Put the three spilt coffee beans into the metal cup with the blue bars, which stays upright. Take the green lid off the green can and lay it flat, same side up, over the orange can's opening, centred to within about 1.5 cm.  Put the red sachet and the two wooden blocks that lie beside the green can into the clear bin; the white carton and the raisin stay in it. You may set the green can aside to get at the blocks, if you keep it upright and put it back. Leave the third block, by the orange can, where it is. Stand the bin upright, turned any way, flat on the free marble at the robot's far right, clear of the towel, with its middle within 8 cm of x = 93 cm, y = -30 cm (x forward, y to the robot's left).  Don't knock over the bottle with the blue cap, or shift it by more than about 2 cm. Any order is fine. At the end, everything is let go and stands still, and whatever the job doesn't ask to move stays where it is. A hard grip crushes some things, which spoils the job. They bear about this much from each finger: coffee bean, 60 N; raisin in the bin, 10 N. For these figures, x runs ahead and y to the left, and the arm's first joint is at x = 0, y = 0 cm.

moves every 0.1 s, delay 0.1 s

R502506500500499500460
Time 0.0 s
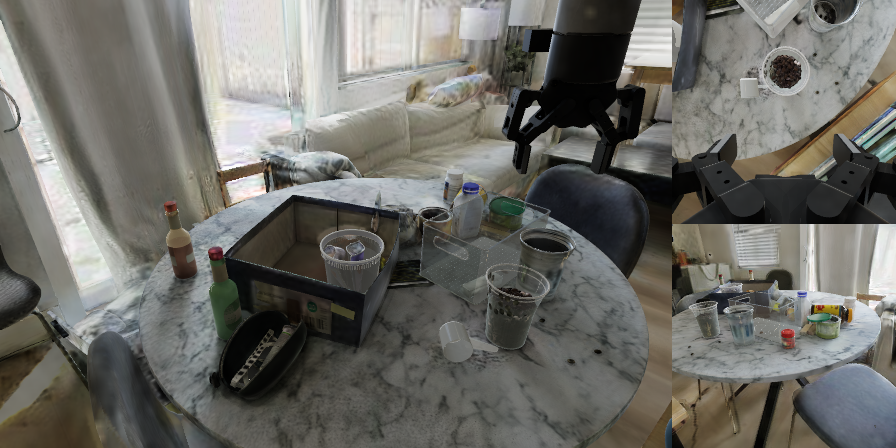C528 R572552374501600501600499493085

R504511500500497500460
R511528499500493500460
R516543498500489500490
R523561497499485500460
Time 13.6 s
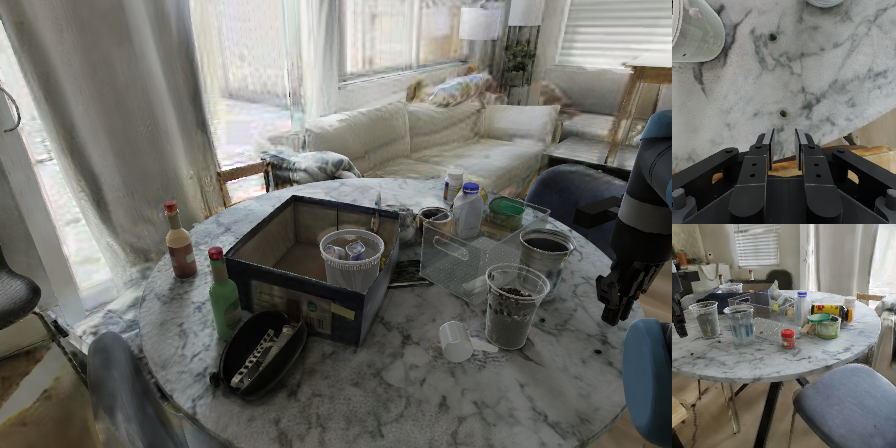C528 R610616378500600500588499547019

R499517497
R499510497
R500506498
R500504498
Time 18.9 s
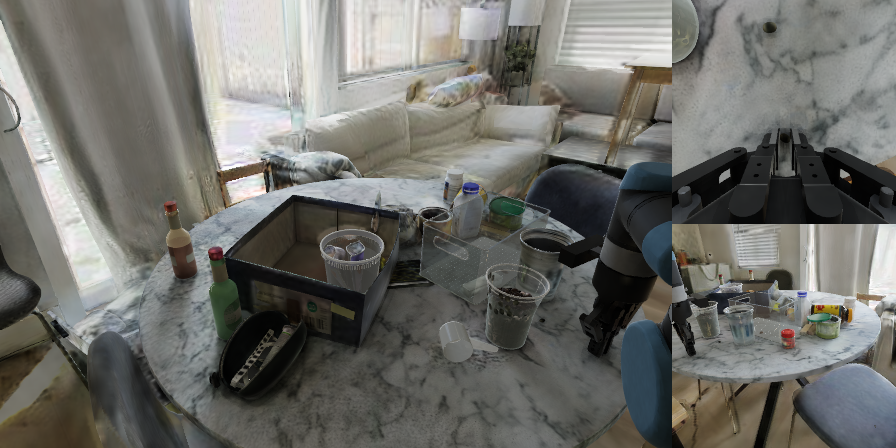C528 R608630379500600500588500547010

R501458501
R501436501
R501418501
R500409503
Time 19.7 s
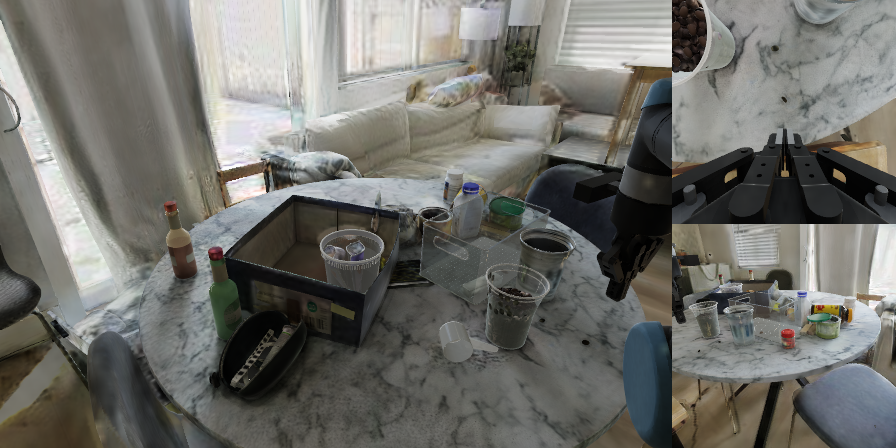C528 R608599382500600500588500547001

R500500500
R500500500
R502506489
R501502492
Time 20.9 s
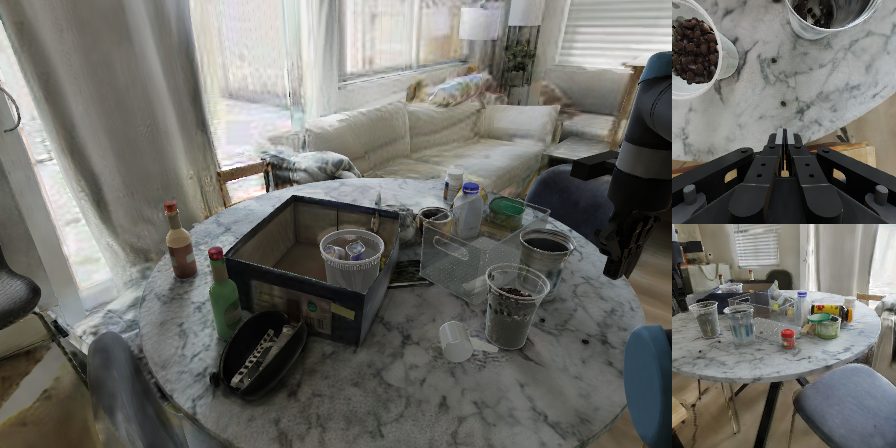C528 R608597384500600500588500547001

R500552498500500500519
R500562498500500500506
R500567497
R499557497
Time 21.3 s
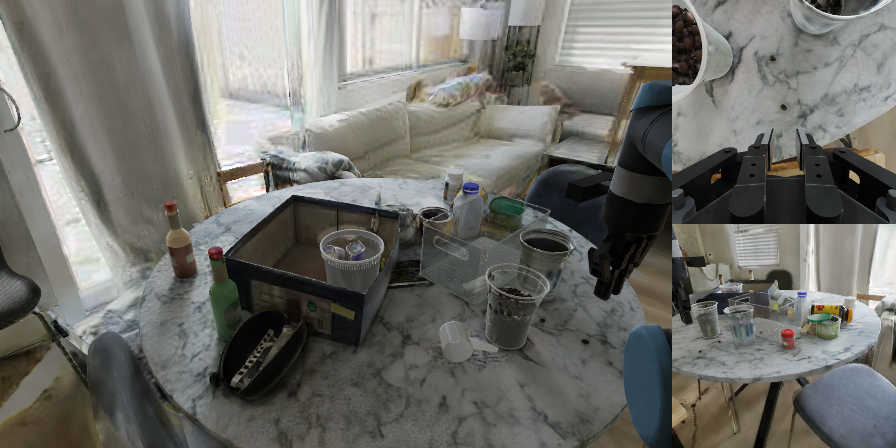C528 R608609384500600500588500547021

R499546498
R499530498
R500518499
R500510500
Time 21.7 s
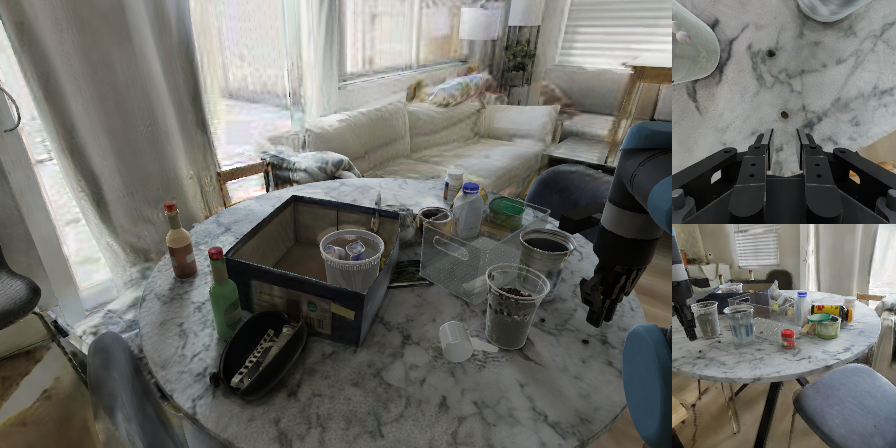C528 R607619383500600500588500547021

R500505500
R500503500
hold
hold
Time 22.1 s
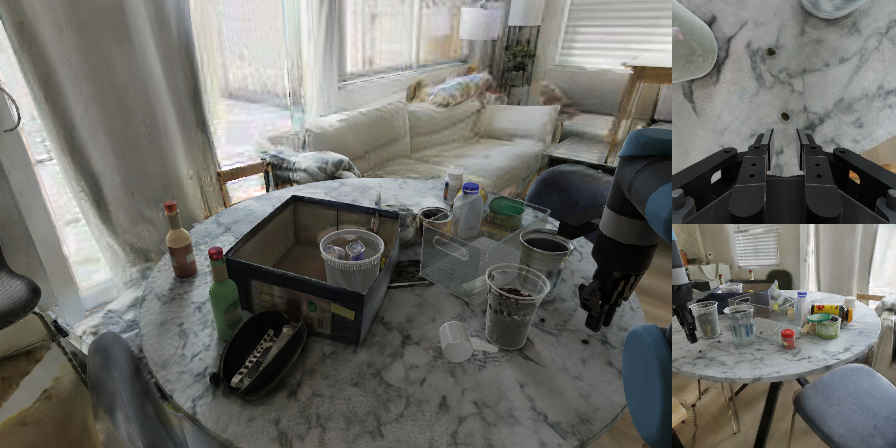C528 R607620383500600500588500547021

hold
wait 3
R499503502
R498508504
R497513506
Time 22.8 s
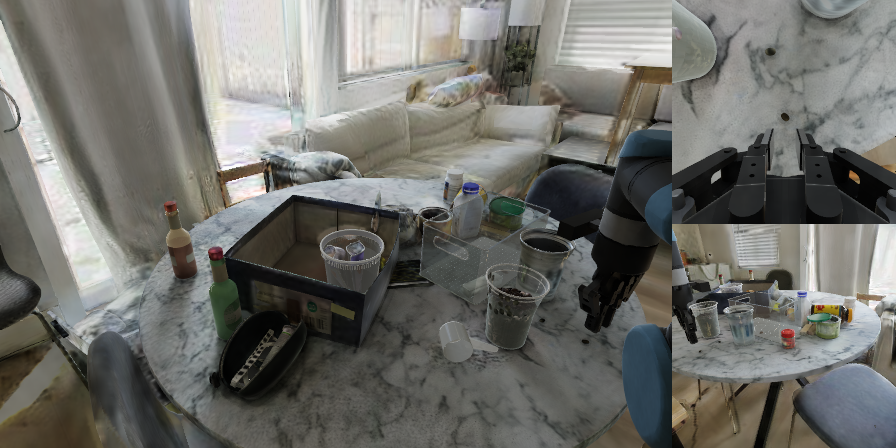C528 R607621383500600500588500547021

R497517507
R497520506
R497522505
R498521503
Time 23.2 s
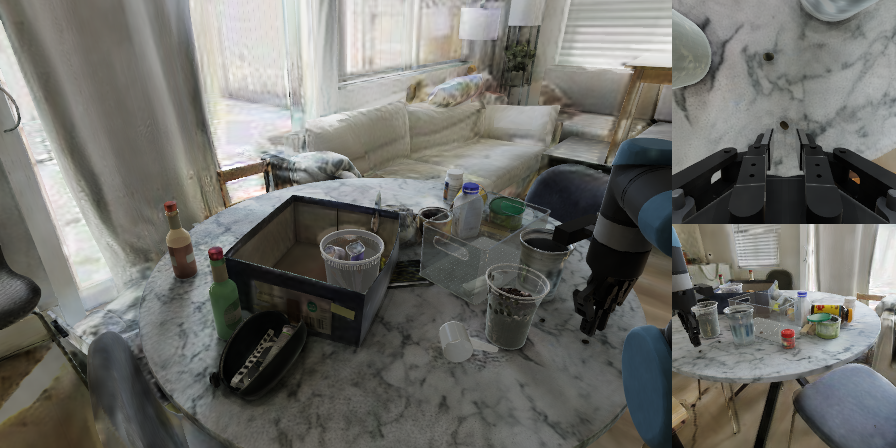C528 R607625385500600500588500547021

R498520502
R499516501
R499513500
R499509500
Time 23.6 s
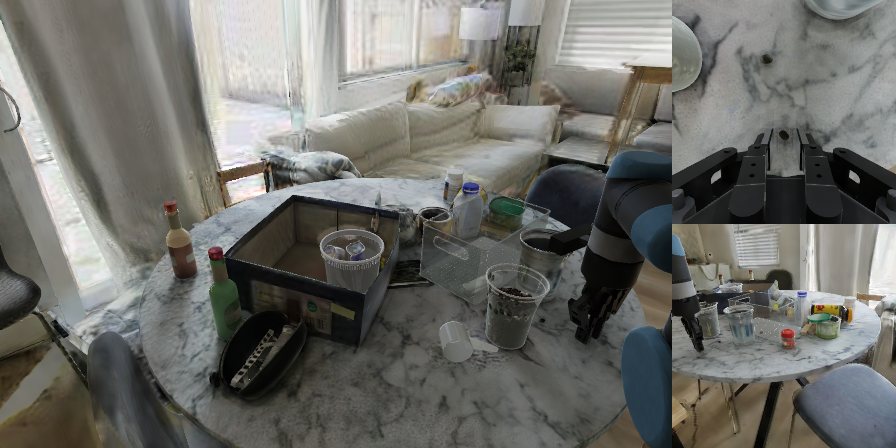C528 R607630385500600500588500547021

R499506500
R499503500
hold
hold
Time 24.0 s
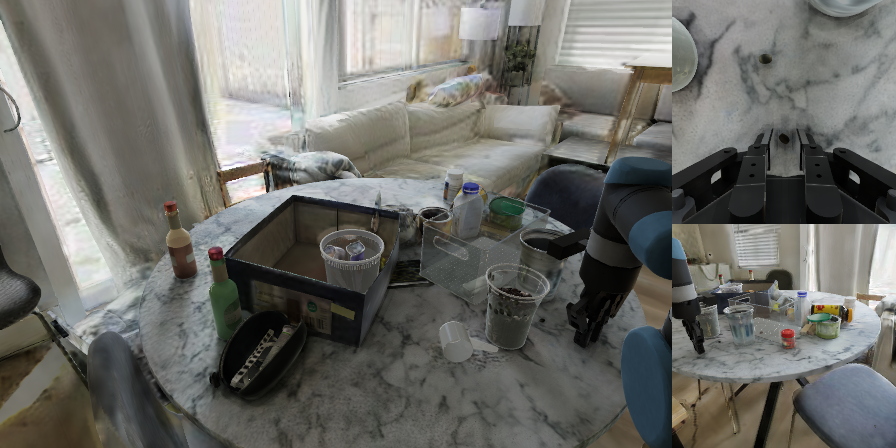C528 R607631385500600500588500547021

hold
hold
R500500500500500500479
R500500500500500500479
R500500500500500500479
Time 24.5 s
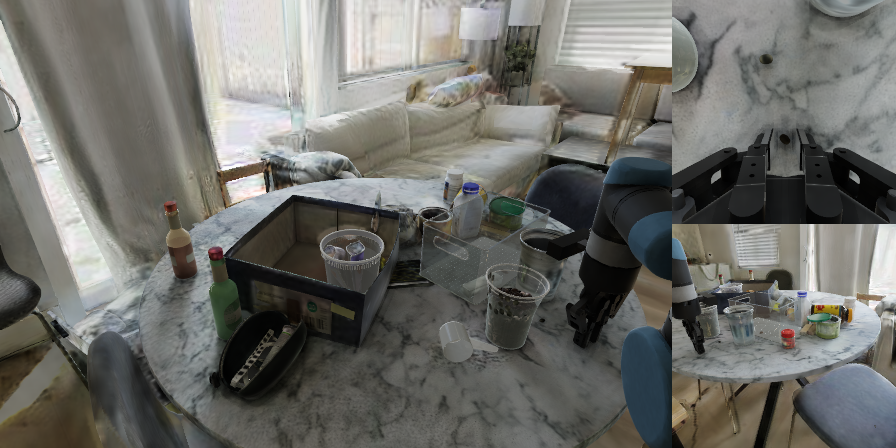C528 R606631385500600500588500547021

hold
R500500500500500500491
R500500500500500500491
R500495500500500500491
R500489500
R500475500
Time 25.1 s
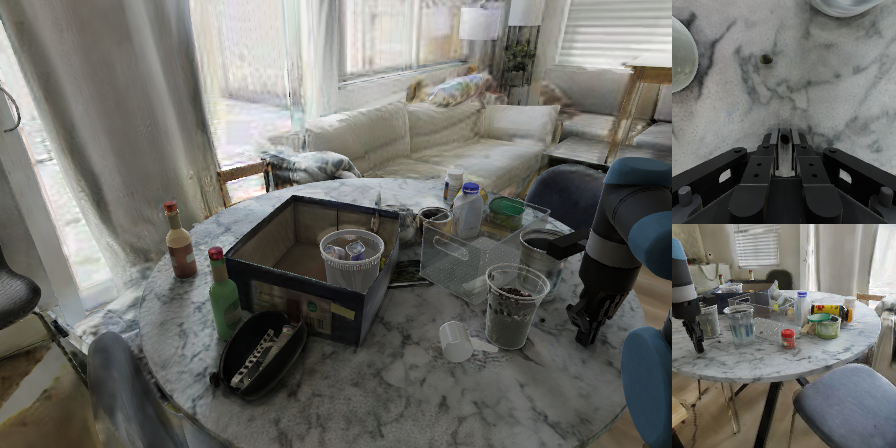C528 R606631385500600500588500547009

R500463500
R500442501
R501425501
R500414502
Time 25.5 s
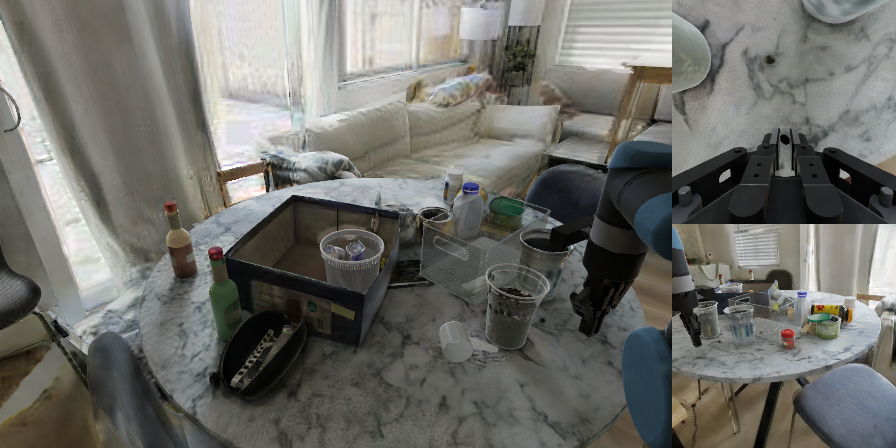C528 R606621385500600500588500547009

R500408502
R498417512500500500493
R497428521
R493450542
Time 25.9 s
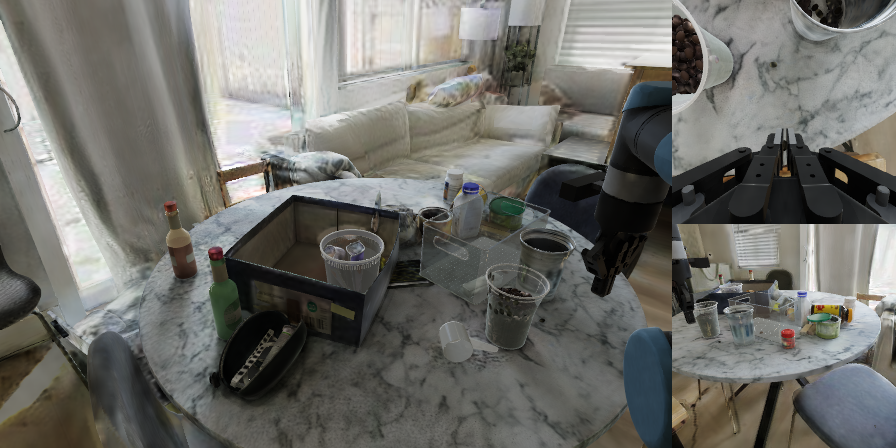C528 R606601387500600500588500547004

R490468560
R488484575
R486495584
R487500580
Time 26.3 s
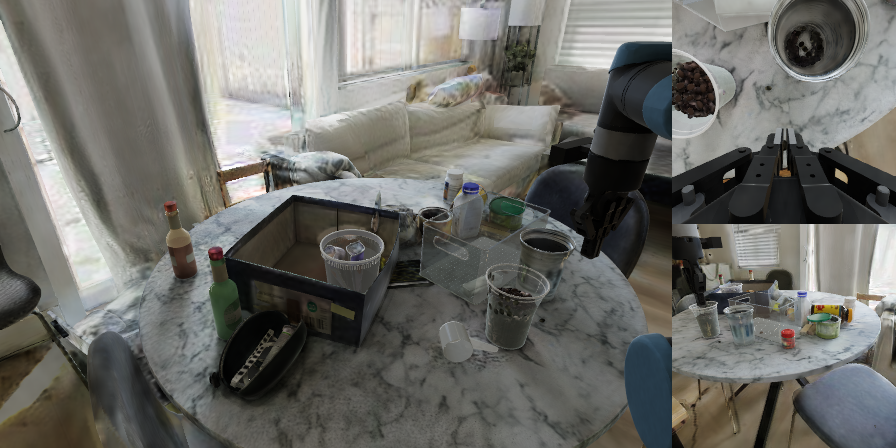C528 R604594401500600499588500547004

R488503574
R491503558
R493502544
R495501529
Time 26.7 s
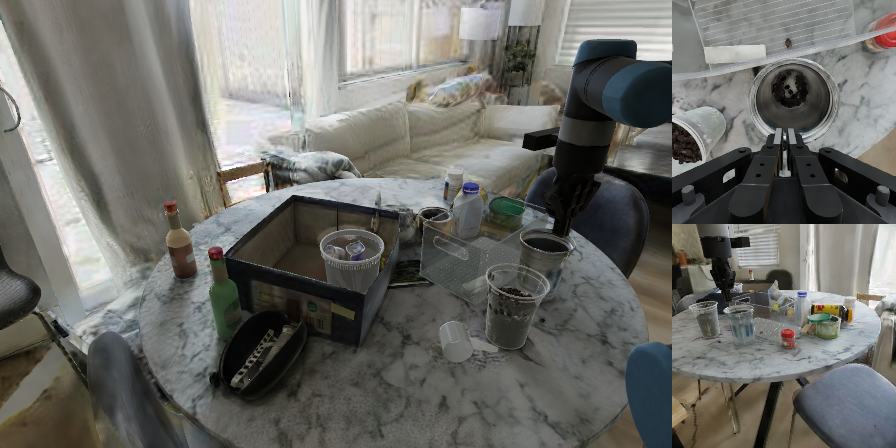C528 R601595417500600499588500547004

R497500518
R499499510
R499499506
R500498504
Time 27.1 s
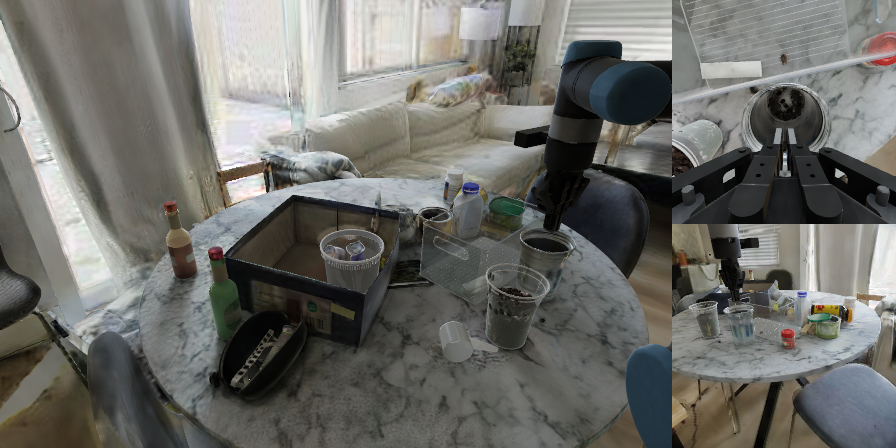C528 R600595421500600499588500547004

R500499502
hold
hold
hold
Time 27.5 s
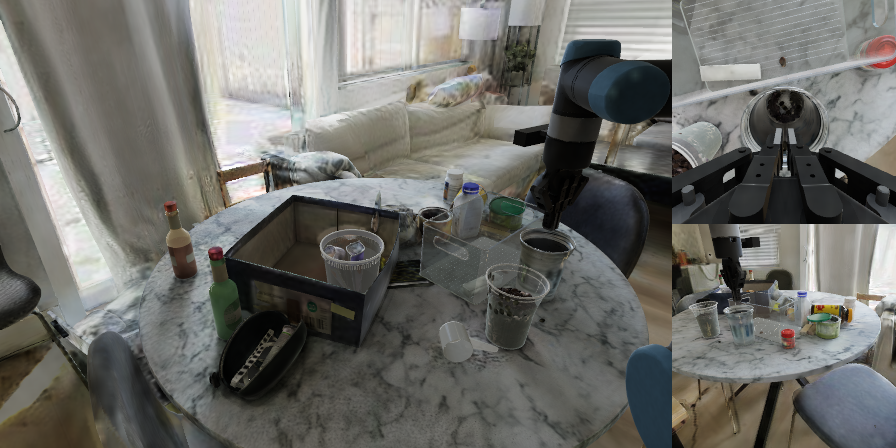C528 R600595422500600500588500547004

hold
R500504499
R500509499
R500523499
R501536499
R501543498
R500547498
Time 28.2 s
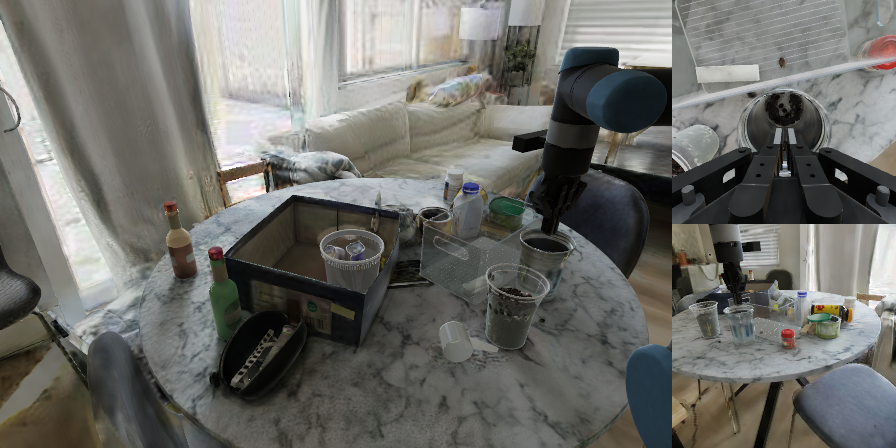C528 R600600422500600500588500547004

R500540498
R500533498
R500522498
R500514498
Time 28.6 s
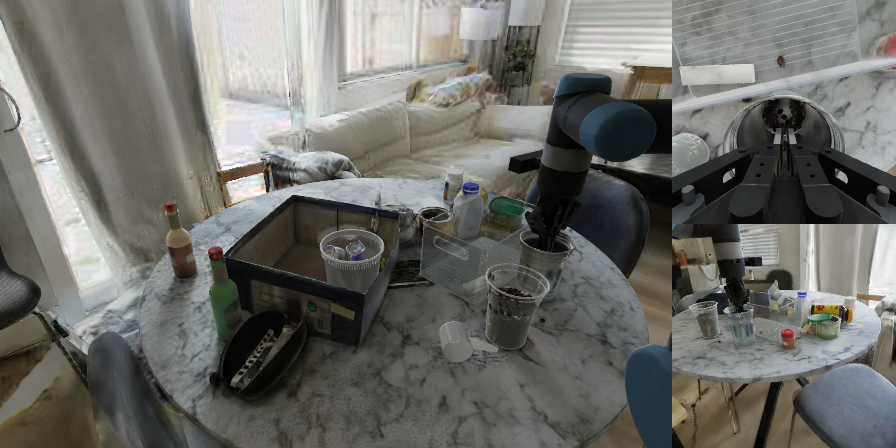C528 R600609422500600500588500547004

R500508498
R500505498
R500503497
R500502498
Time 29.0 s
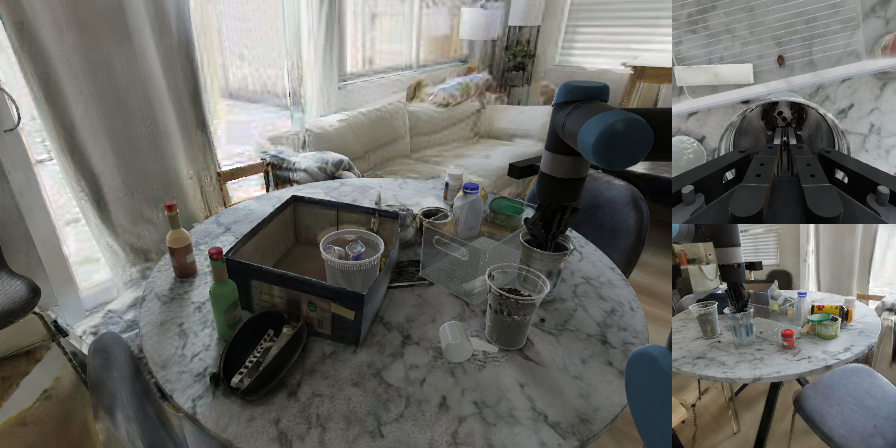C528 R600610422500600500588500547004

R500502498
hold
hold
hold
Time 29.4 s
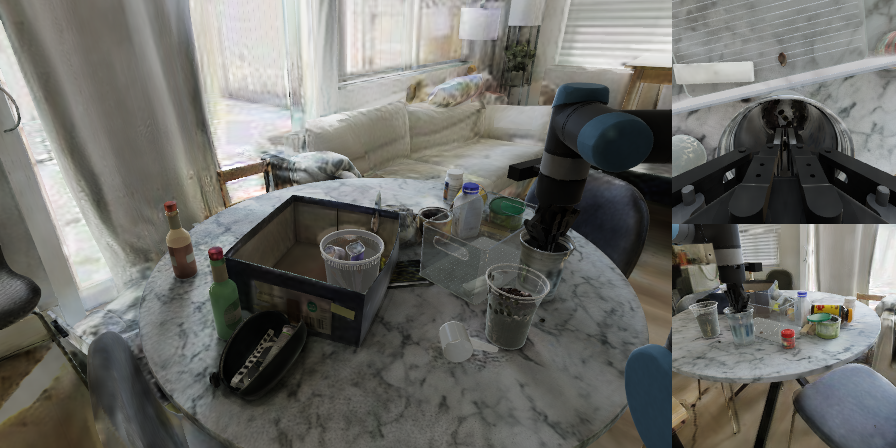C528 R600611421500600500588500547004

R501499500500501500516
R501499501500501500516
R501499501500500500516
R500499500500500500516
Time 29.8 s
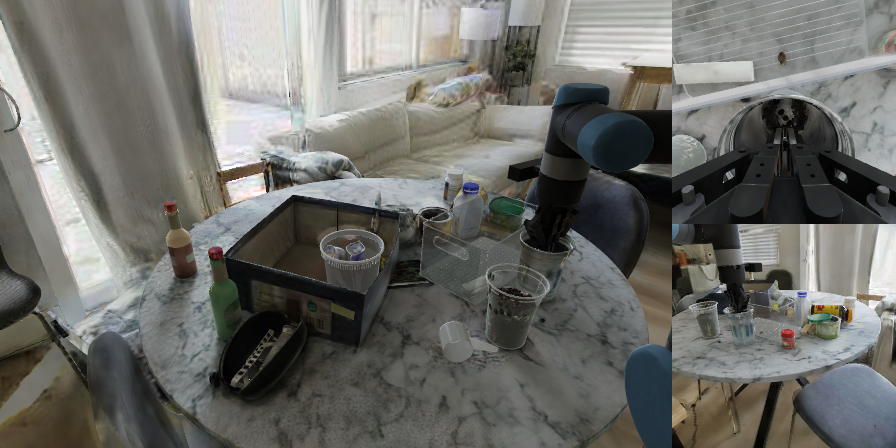C528 R600611421500600500588500547016

hold
hold
hold
hold
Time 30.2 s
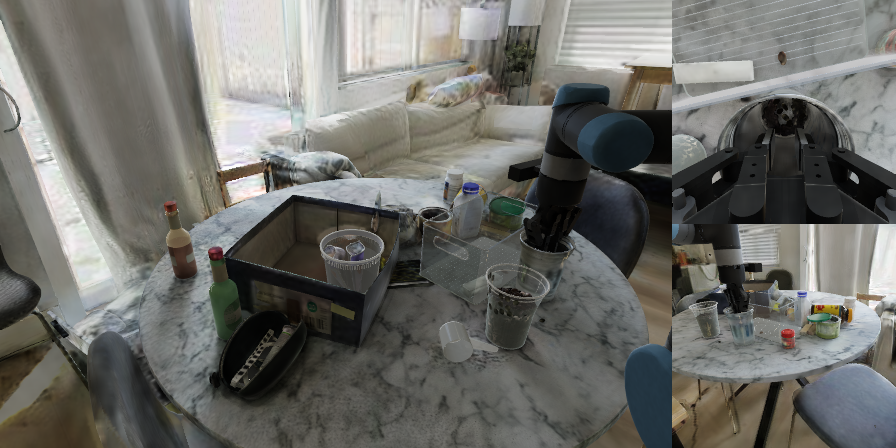C528 R600611421500600499588500547020

hold
hold
hold
hold
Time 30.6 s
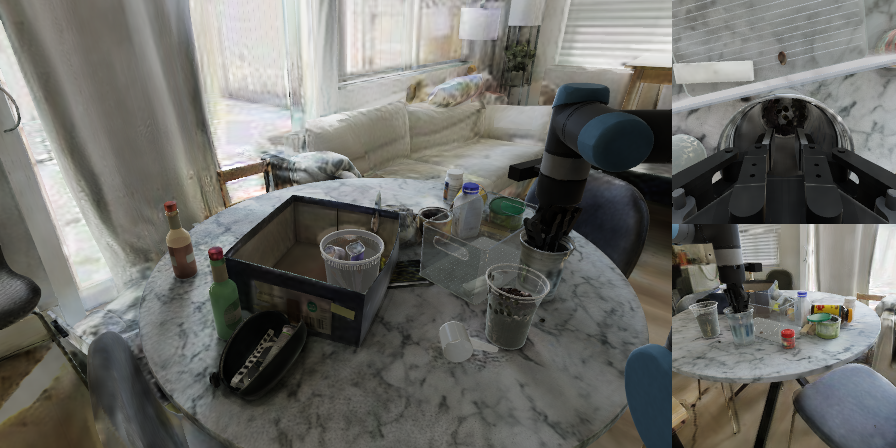C528 R600611421500600500588500547020

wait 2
R500494500
R500488500
R500471500
R500456500
R502449495502498501500
R503446490503496503500
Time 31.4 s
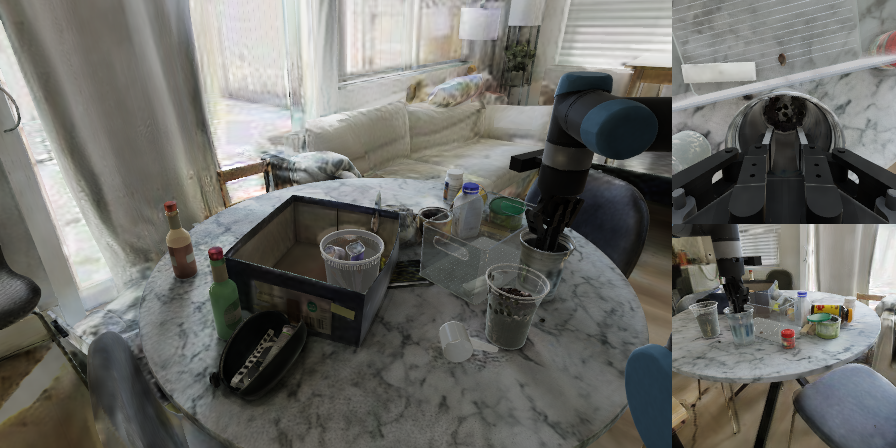C528 R600603421500600500588500547020

R508457473507491506500
R512469459511486510500
R517484440516479514500
R521495426520474517500
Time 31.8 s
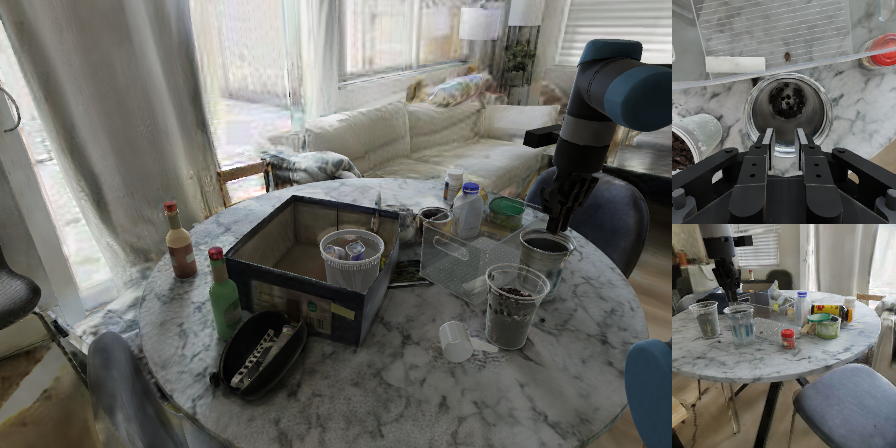C528 R602593415494600506584502555020

R519508424521472517500
R516517426522472517500
R506533443518477514500
R498545459515482511500
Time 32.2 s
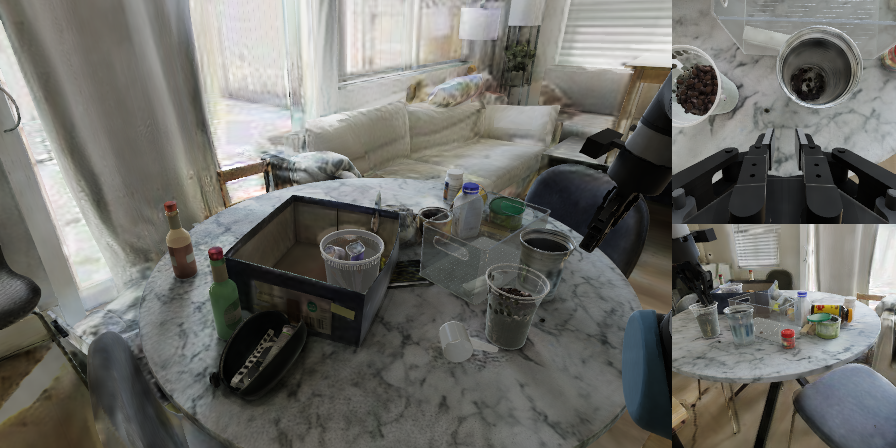C528 R608594397476595519568503573020

R488560480510488508500
R481570496507493505500
R479569506504496503500
R478566510
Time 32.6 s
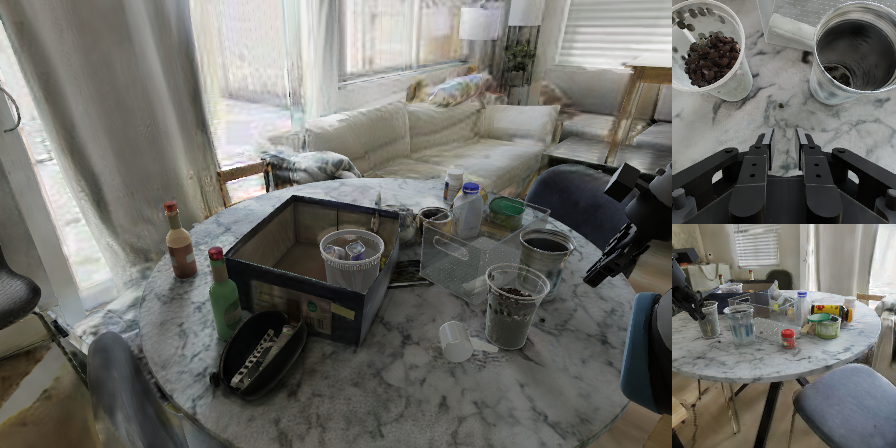C528 R605608393468592524561500580020

R481552508
R485540506
R490527503
R493517501
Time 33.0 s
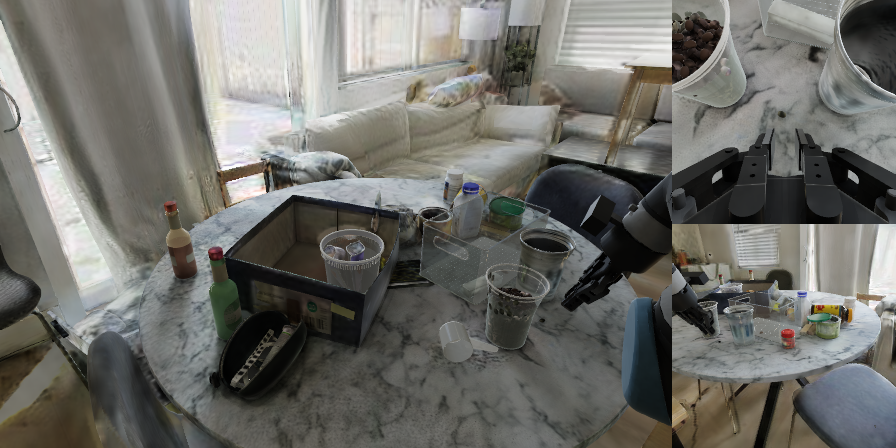C528 R601620395468591525560499580020

R496510499
R497506499
R498504498
R499503498
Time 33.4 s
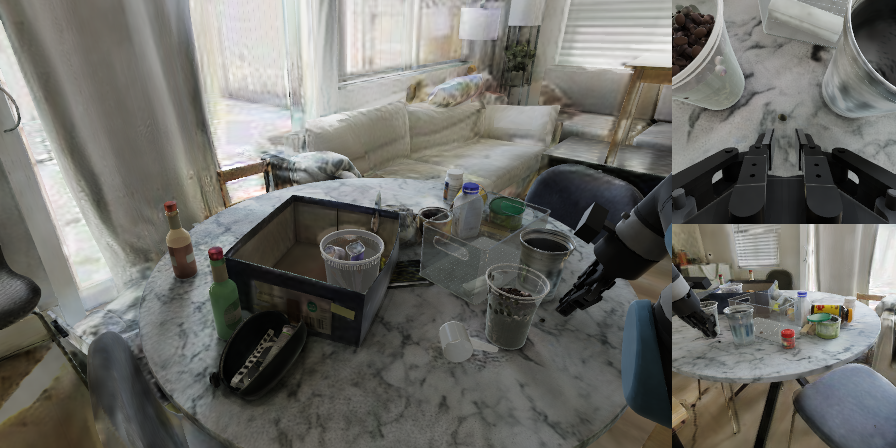C528 R600622396467591525560500580020

R499502498
R500501498
hold
hold
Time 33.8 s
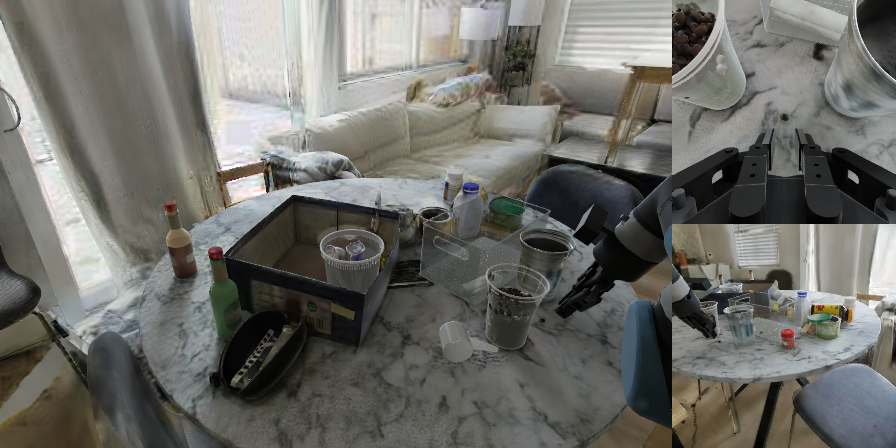C528 R600623395467591524560500580020

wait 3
R496501504
R492504507
R487507511
R484510514
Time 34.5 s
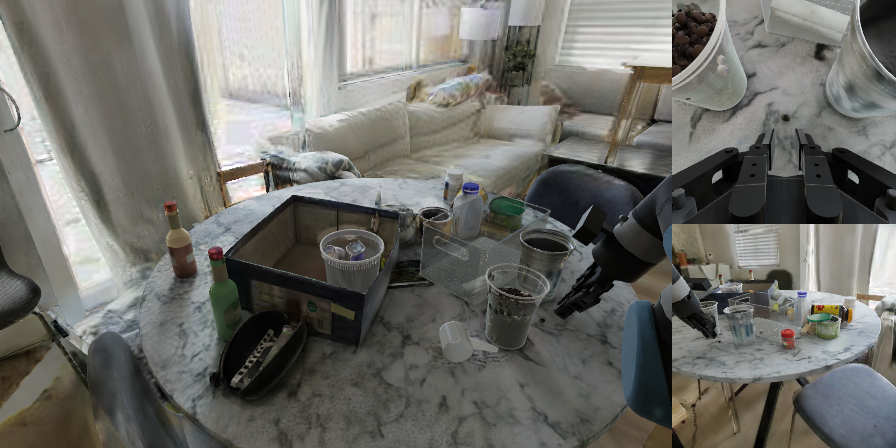C528 R599623396467591524560500580020

R484512514
R485514514
R487515511
R490516509
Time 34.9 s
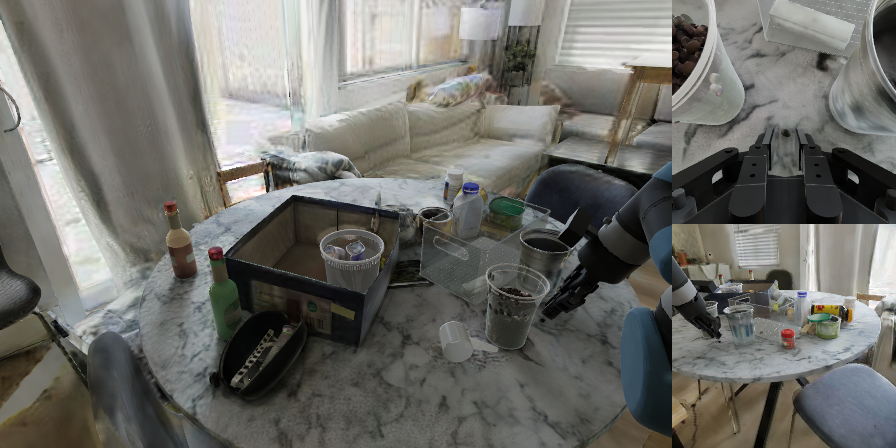C528 R595626398467591524560500580020

R493514507
R495512506
R497508505
R498505504
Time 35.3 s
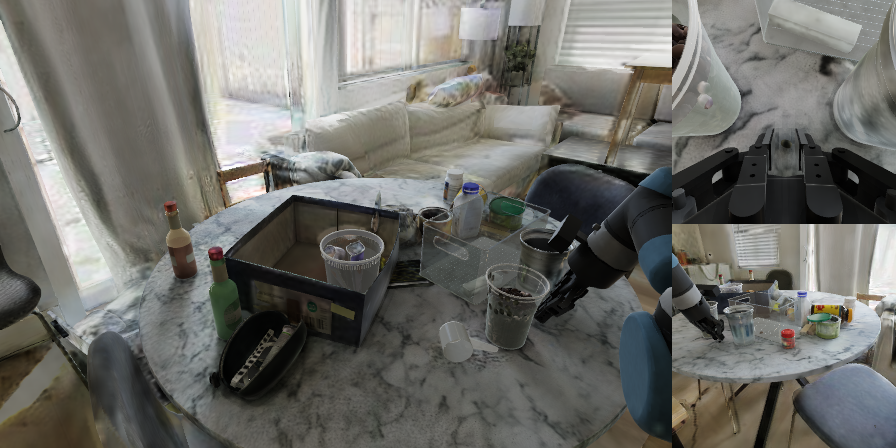C528 R593629400467591524560500580020

R499503503
R500501502
hold
hold
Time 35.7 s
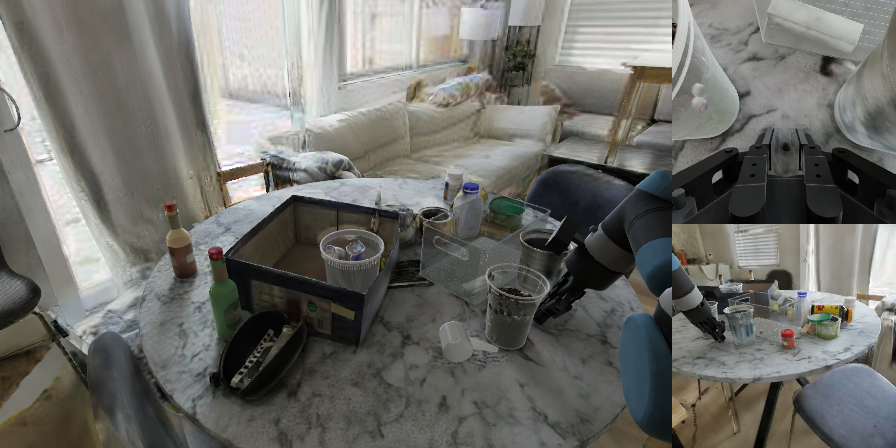C528 R593630400467591524560500580020

hold
hold
hold
hold
R500501500
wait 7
R499500499500500500481
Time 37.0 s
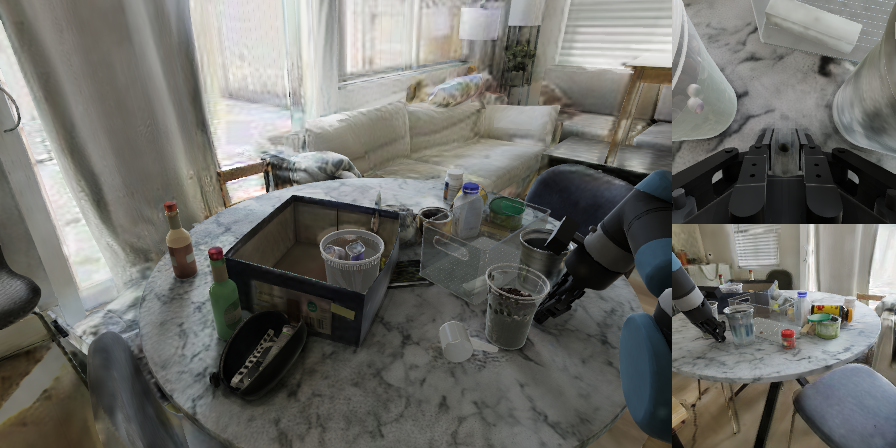C528 R593630401467591524560500580020

R499500499500500500481
R499500499500500500481
hold
R500500499499500500490
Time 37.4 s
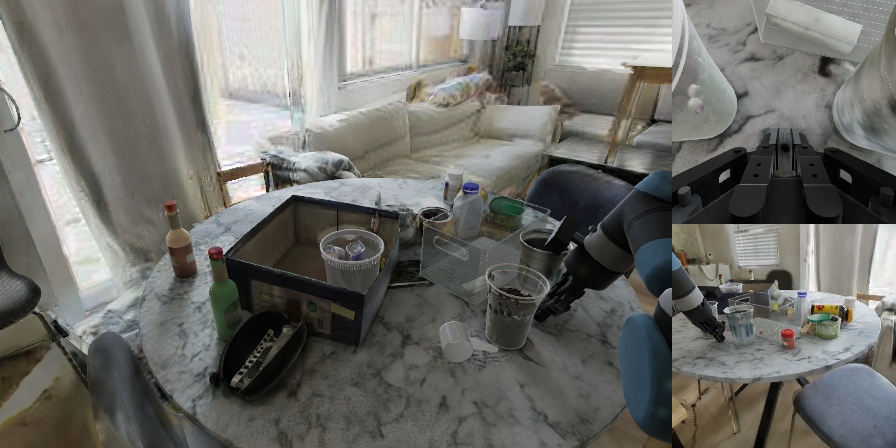C528 R593630400467591525560500580010

R500500500499500500490
R500500500499500500490
R502495498
R504490497
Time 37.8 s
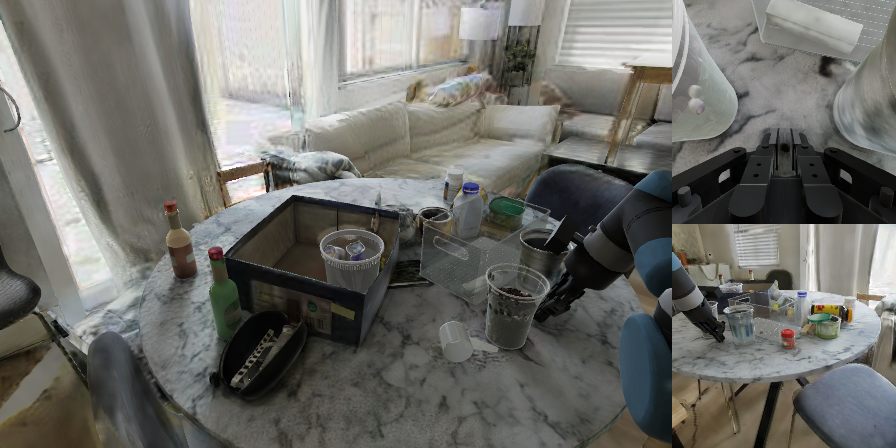C528 R593630400467591524560501580010

R509476494
R513464491
R520444485
R525428481
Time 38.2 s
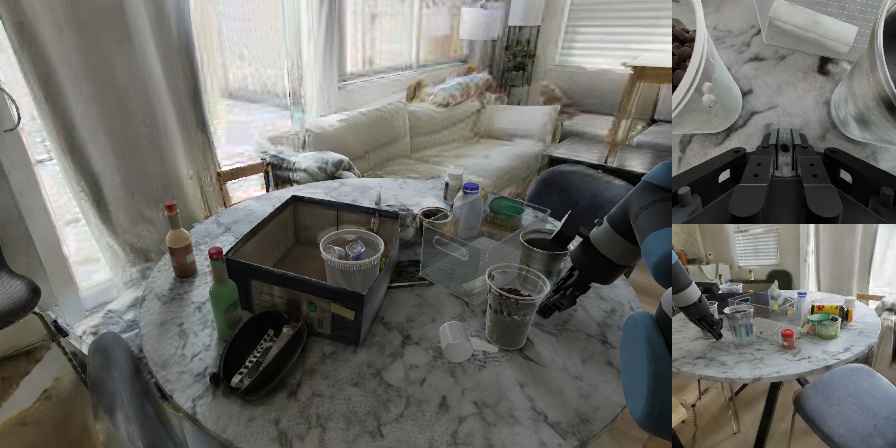C528 R595624399467592523560501580010

R528419479
R530414478
R525422486499500497490
R521431495498500495490
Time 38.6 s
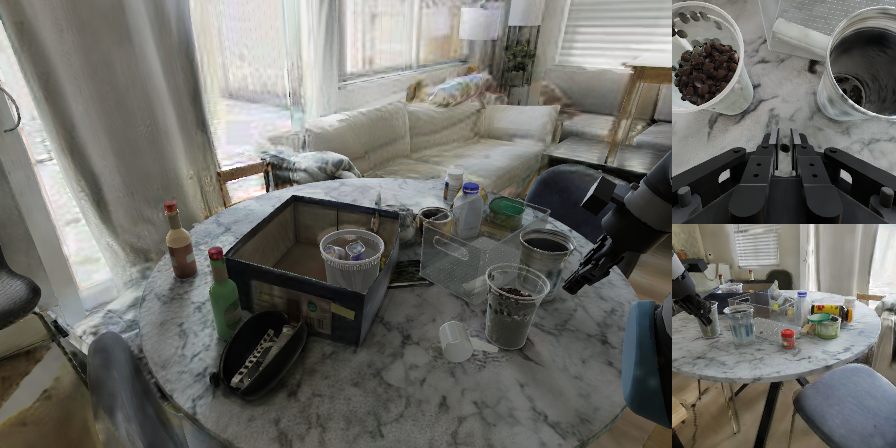C528 R602605394467592523560501580010

R511450516494500490490
R504466536490500486490
R496481556486500481490
R490493571483500478490
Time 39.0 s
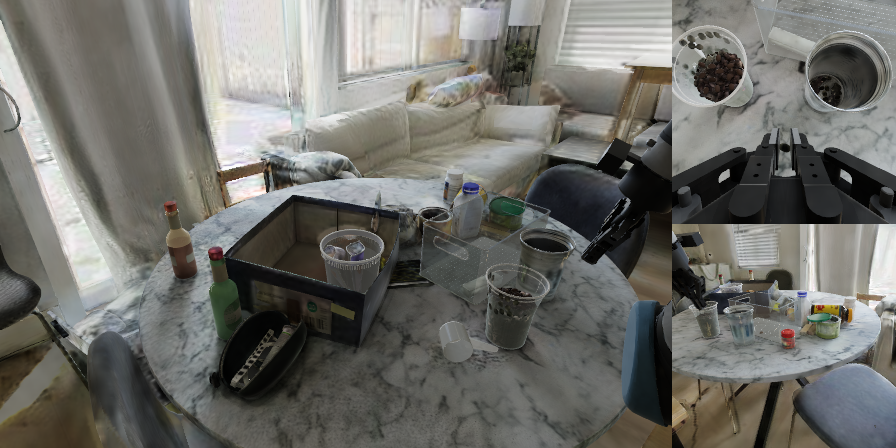C528 R605594398475595517560501580010

R487500573484500478490
R486504570485500479490
R488504556489500483490
R490504543492500487490
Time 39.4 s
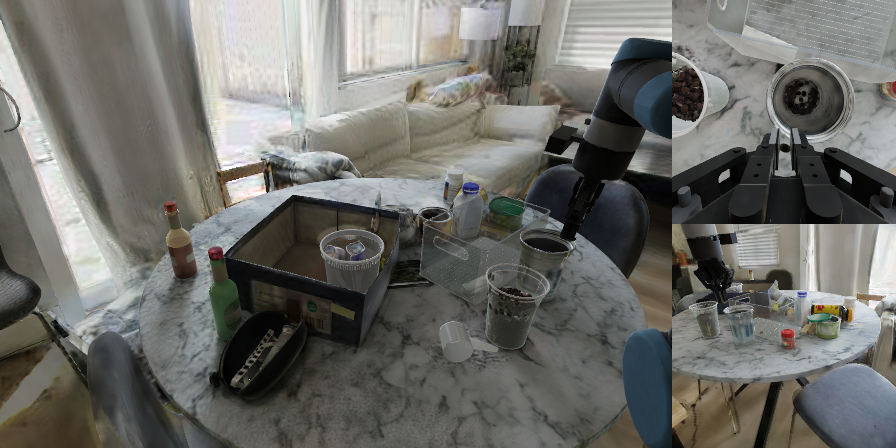C528 R602594415493600504560501580010

R494502528495500492490
R496501517497500495490
R498500509
R499500505
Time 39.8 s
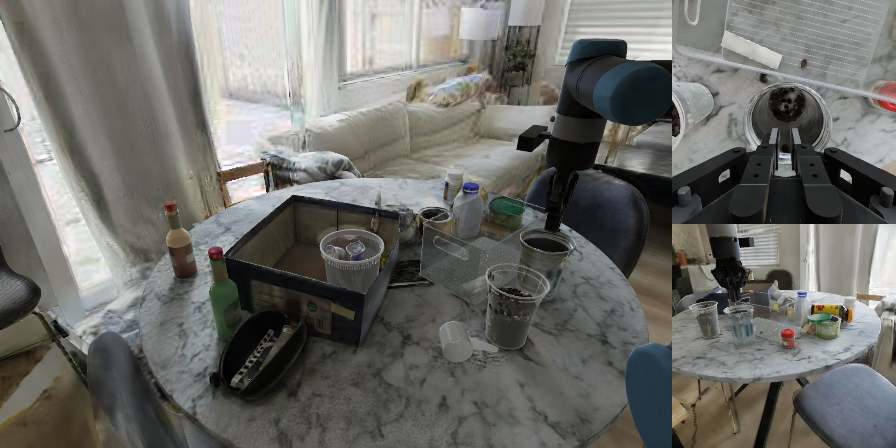C528 R600594421500600500560500580010

R500500503
hold
hold
hold
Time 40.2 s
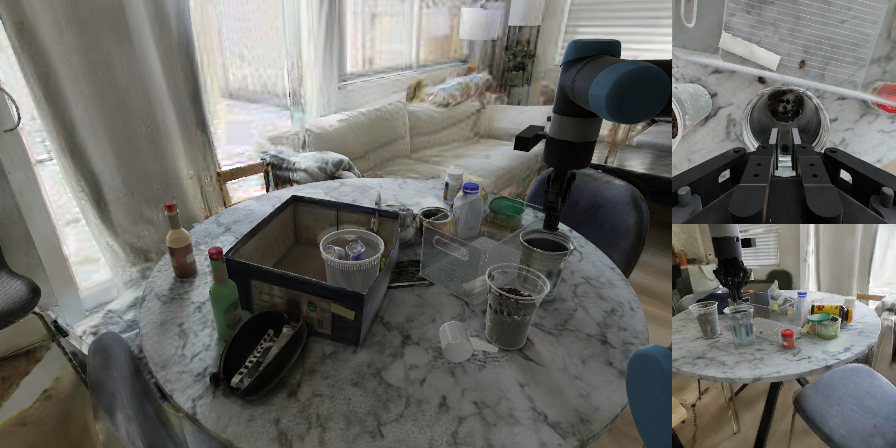C528 R600595421500600500560500580010

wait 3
R500505499
R500509499
R500523499
R500535499
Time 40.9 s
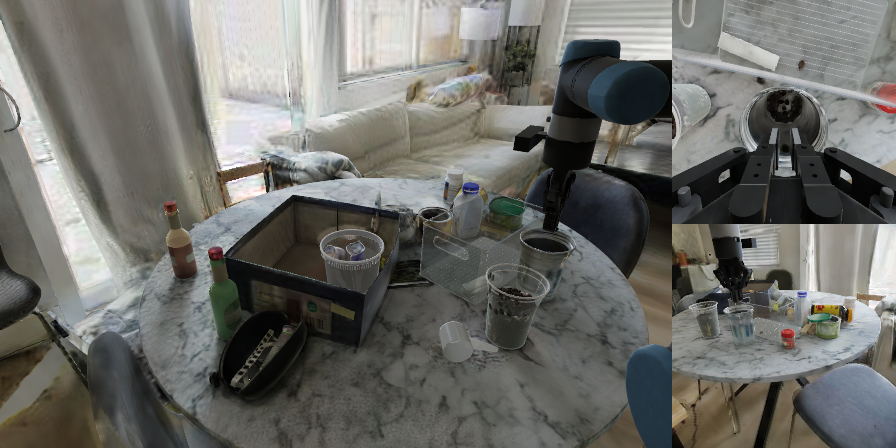C528 R600596422500600500560500580010

R500543499
R500546499
R500540499
R500532499
